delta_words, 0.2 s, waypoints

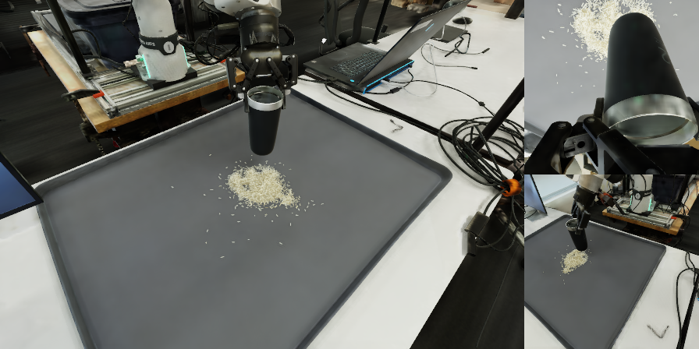R 14 283 468, 10 86 -50, 97 1 22, 73. Camera 454, 2 72 70, 100 -3 0

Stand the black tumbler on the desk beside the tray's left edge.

R right 22 up 9 away 29 ccw 4 tipright 1 close 40
